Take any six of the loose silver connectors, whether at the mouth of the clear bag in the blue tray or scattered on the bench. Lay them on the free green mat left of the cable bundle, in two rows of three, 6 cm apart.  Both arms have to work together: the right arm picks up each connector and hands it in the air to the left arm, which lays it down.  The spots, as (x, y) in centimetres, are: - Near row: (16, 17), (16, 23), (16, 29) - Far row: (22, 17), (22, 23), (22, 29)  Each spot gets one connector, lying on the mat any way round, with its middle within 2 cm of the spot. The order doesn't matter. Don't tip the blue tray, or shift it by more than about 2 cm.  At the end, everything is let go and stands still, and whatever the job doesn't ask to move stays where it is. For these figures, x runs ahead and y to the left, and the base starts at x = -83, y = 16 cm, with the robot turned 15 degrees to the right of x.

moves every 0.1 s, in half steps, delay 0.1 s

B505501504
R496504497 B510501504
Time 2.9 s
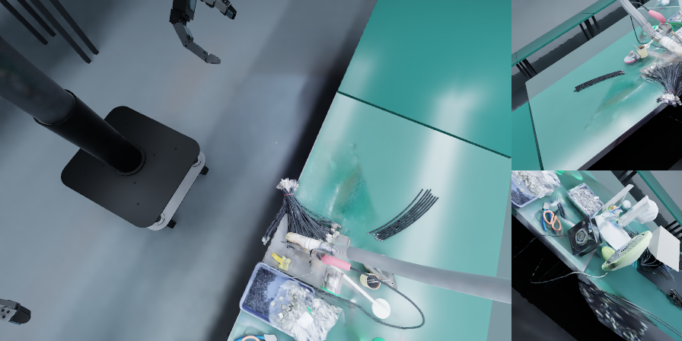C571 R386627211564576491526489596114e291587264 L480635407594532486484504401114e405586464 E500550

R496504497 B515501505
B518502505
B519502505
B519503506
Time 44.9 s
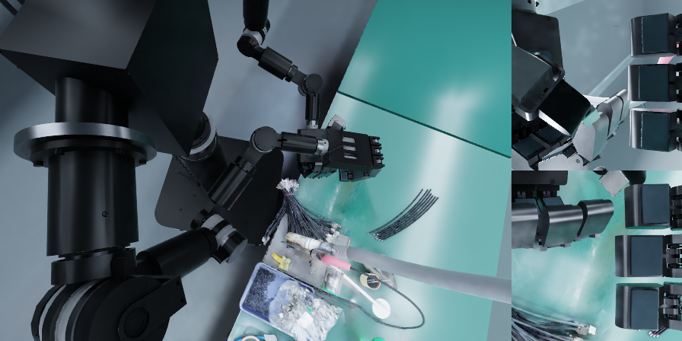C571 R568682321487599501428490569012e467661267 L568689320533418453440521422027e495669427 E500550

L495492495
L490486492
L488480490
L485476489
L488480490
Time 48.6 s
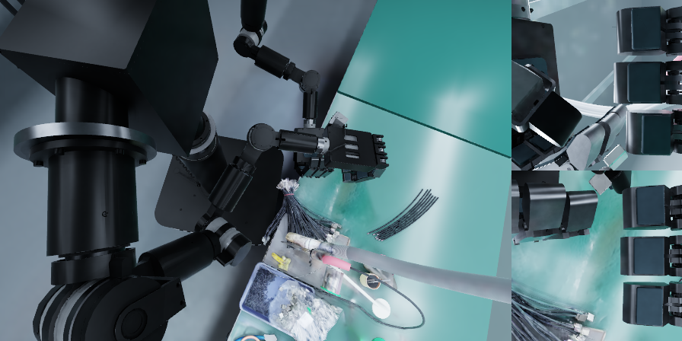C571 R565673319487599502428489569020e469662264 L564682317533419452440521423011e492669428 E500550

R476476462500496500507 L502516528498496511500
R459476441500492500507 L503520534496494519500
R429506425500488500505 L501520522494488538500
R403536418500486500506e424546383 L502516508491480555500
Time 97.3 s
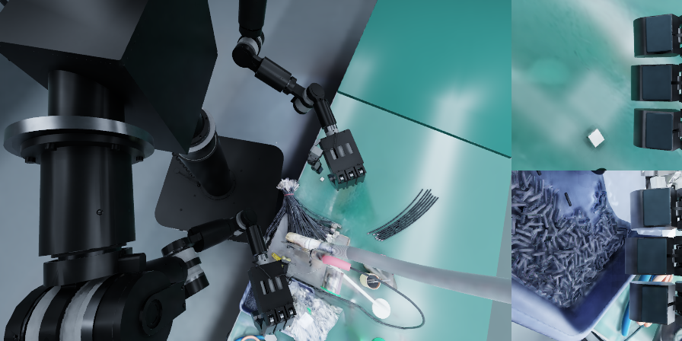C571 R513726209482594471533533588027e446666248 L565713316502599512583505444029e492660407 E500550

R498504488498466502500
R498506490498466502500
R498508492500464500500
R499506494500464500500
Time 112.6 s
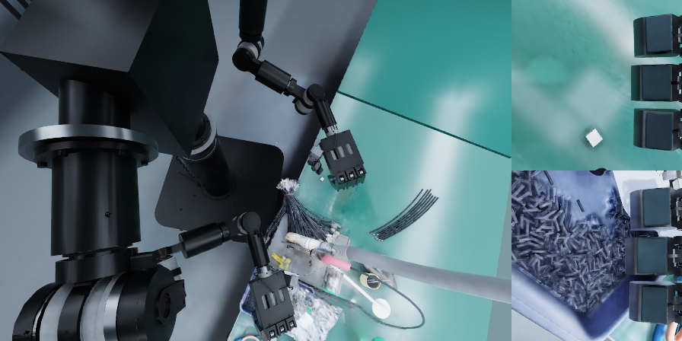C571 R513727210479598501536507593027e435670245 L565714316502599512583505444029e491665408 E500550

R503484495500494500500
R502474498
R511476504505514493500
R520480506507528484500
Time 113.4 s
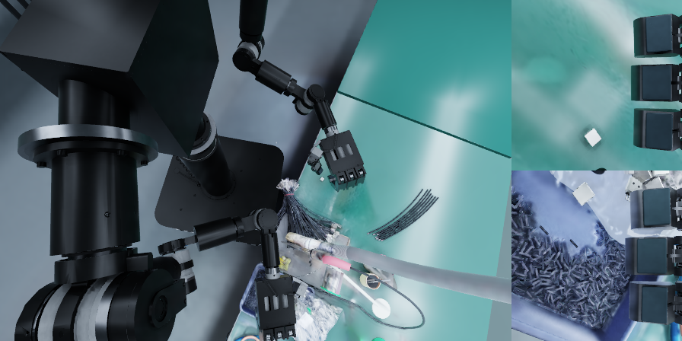C571 R519720211496599512558492581027e445669251 L565714316502599512582505444029e492665407 E500550

R509496504503512495500
hold
hold
hold
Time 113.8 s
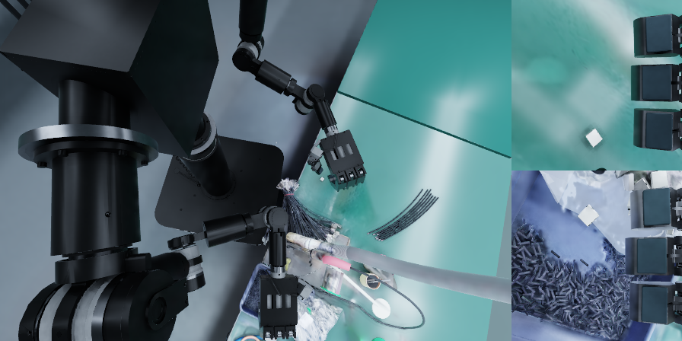C571 R521719212501599514564488576027e450669254 L565714316502599512583505444029e491665408 E500550

R492510500502508500500
R486518501502514500500
R484524501502516500500
R484528499502516500500
R490524500502508500500
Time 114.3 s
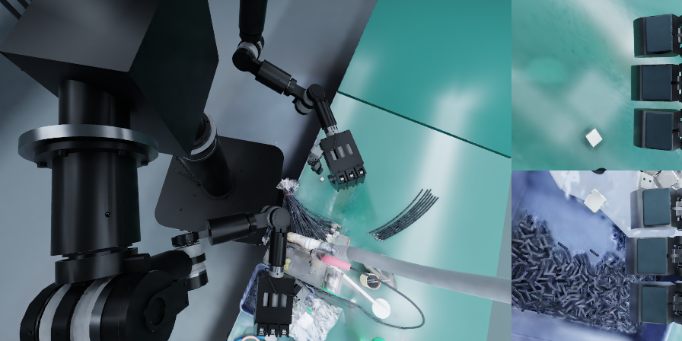C571 R518723212503599516571487569027e453668255 L565714316502599512583505444029e491665408 E500550

R496520501
R500516500
R500512500
R500508500
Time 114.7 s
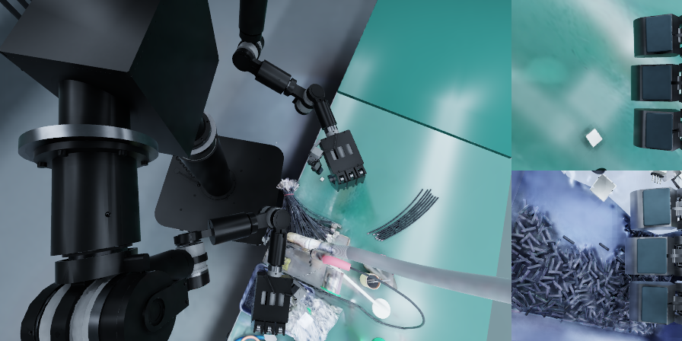C571 R517727212503599516573487568027e454668256 L565714316502599512583505444029e491665408 E500550

R500506500
hold
hold
hold
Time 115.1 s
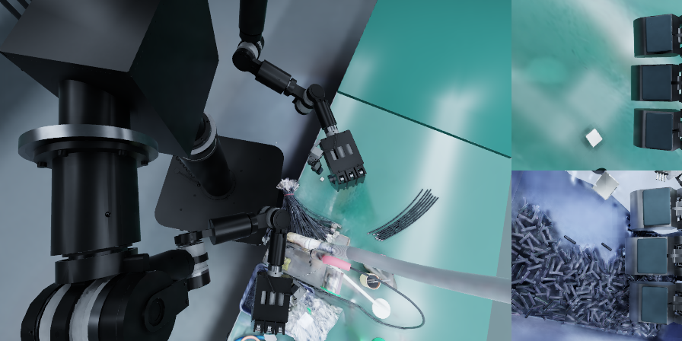C571 R517728212503599516573487568027e455668256 L565714316502599512583505444029e491665408 E500550

hold
R502504498
R504508497498500502500
R504508499498500502493
R502508500500500500493
R500510500
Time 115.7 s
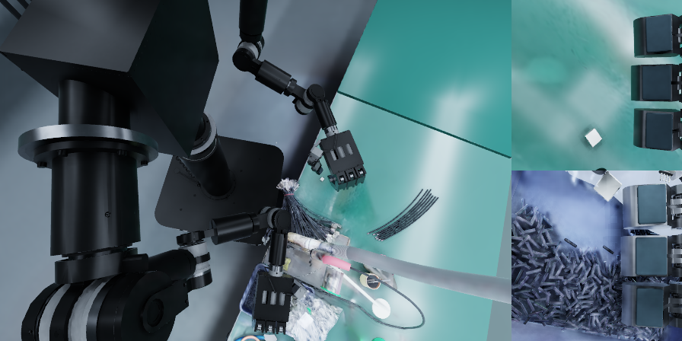C571 R517729212502599516573488568019e456668256 L565714316502599512583505444029e491665408 E500550

R500510500
R500508500
R500504500
hold
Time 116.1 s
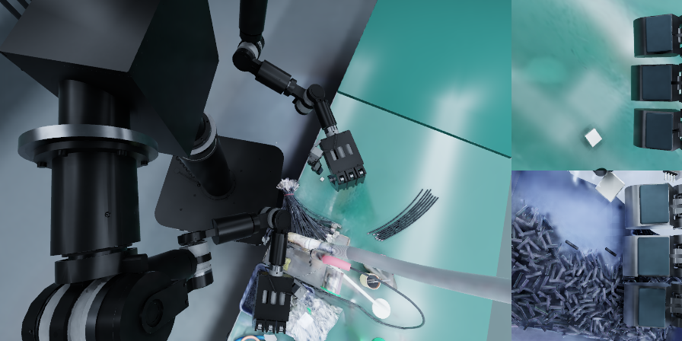C571 R518730212503599515573488567019e457667256 L565714316502599512583505444029e491665407 E500550

R500504500
R500504500500500500495
R500502500500500500495
hold
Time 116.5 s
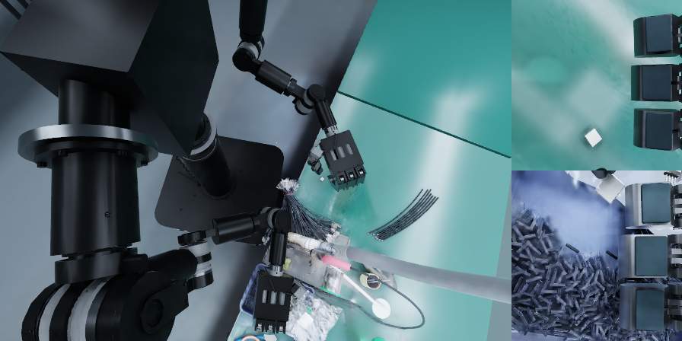C571 R518731212504599515573487567013e457667256 L565714316502599512583505444029e491665407 E500550

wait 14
R498502502
R497500503502500500500
R497500503
R498500500
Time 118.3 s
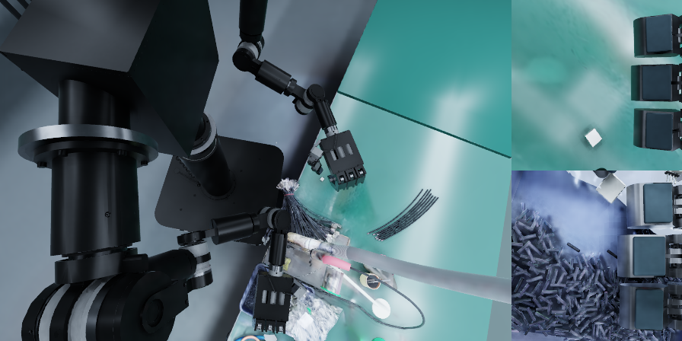C571 R518731212504599516573486567013e456667256 L565714316502599512583505444029e491665408 E500550

hold
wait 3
R498496500
R498492500
R500484500
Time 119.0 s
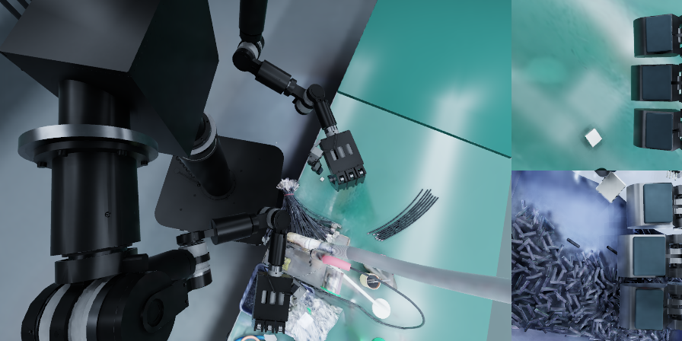C571 R517730212503599516573487567013e456668256 L565714316502599512583505444029e491665408 E500550

R500478500
R505474503
R507470505
R507474505
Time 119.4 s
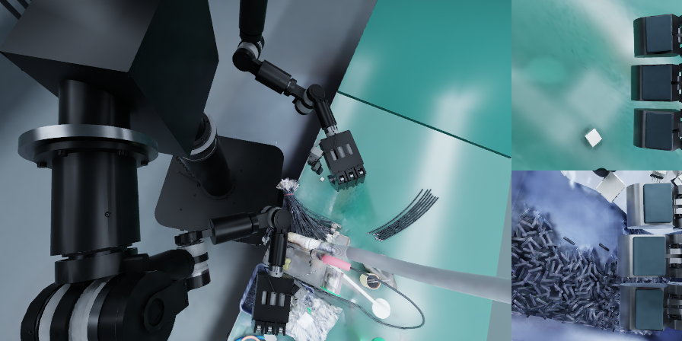C571 R517726212503599516573487567013e455668256 L565714316502599512583505444029e491665408 E500550

R508480507
R505490503
R502496500
hold
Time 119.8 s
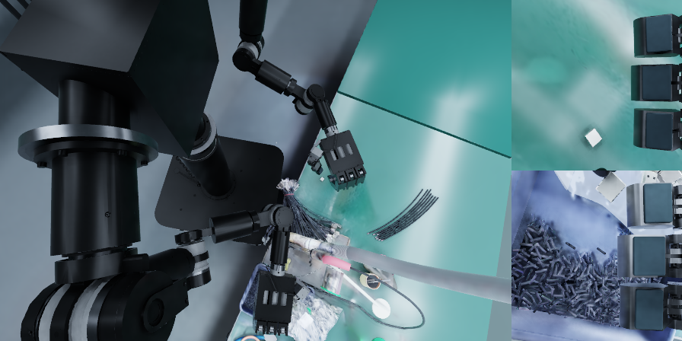C571 R518722213503599516573487567013e455667256 L565714316502599512583505444029e491665408 E500550

hold
hold
R497490505 L500488502502502498508
R490480508 L501474504501502496508
R480462521498488500500 L503470522505510474500
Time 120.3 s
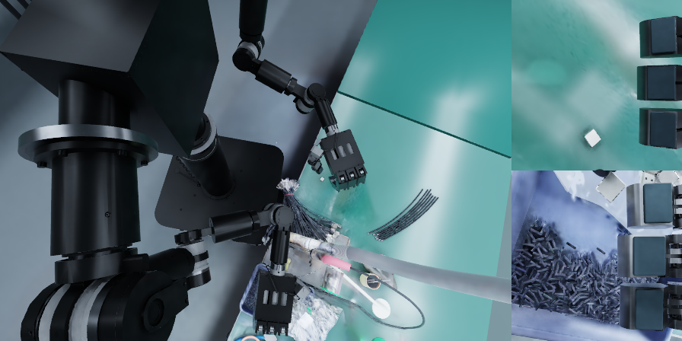C571 R518720214503599516573487567013e453667257 L565712316503599512582505444036e491666409 E500550

R472450532498476500500 L502470536509518453500
R469448545498460500500 L497474546509520447500
R468448554498446500500 L496478548510522443500
R466450554498442500500 L496478550510522443500
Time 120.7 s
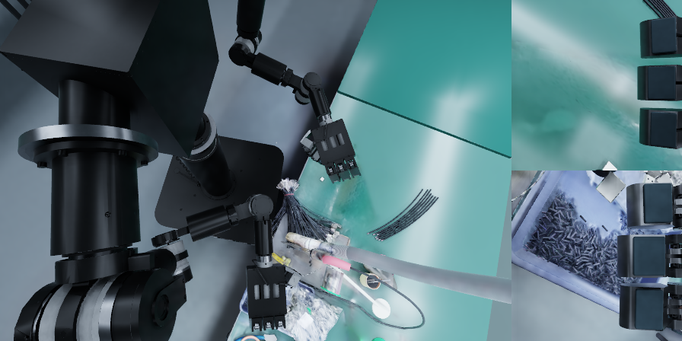C571 R512709222499599515555488583013e437667255 L566705324539591516572481433036e488668418 E500550

R466450554498440498500 L496478548510524443500
R472452559498440498500 L498478549510524443500
R476454562496442501500 L498480549510522443500
R499456580498442500500 L496480550510522443500
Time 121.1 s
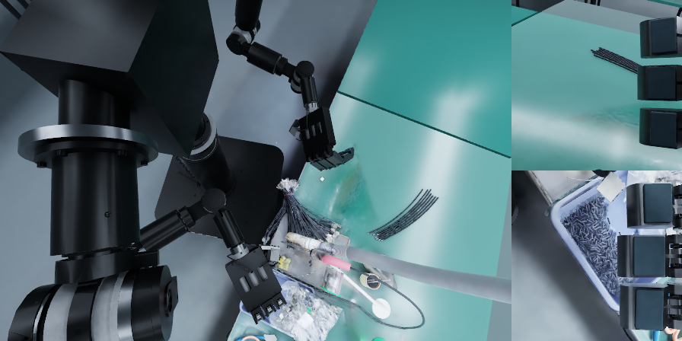C571 R506698234493599512514489599013e414664244 L567699334578562512544460420036e485671433 E500550

R516460597500440500500 L496480550510524443500
R524462603500440500500 L499482535510524443500
R526462605500440500500 L501484522510522443500
R535464605502442500500 L506488501510522443500e510500516
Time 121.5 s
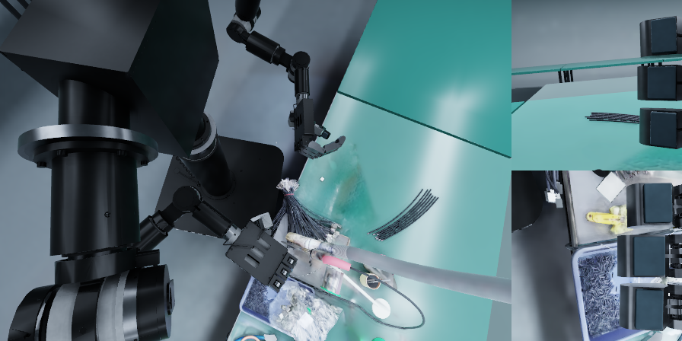C571 R509689255489599506469491595013e408662235 L567694343598519499508454412036e485671446 E500550

R539468604502444500500 L508492482510522443500
R557476604502446498500 L509492476510522443500
R571484604502448498500 L511490475510522443500
R582488597502460500500 L511490477510522443494
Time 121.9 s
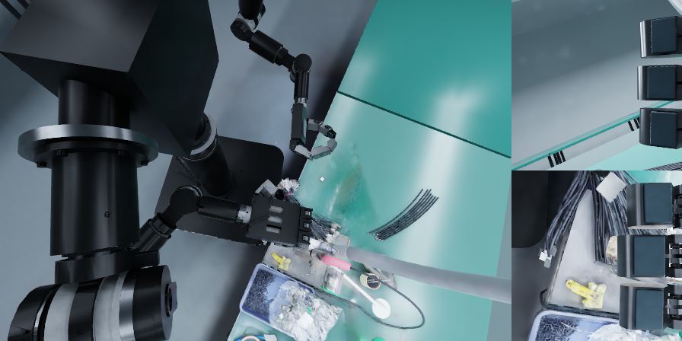C571 R520683277487599501432491573013e414665234 L568690339595475482473465410036e490671448 E500550

R587488592502470500500 L511490477510522441494
R593488582502488500500 L513490477512522440500
R599488573502504500500 L513490477512522442500
R599486571502508500500 L513492475511522445495
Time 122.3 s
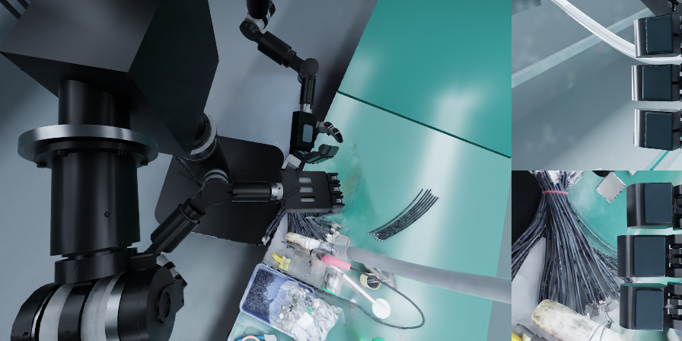C571 R541681298487599499422490562013e434669248 L570688333565435461445495417030e499671447 E500550

R599486571502506500500 L513492475509520447495
R592488568502506498500 L502500463505512466500
R584492566500508498500 L494508450503506485500
R561502557500508500500e580478540 L488508452
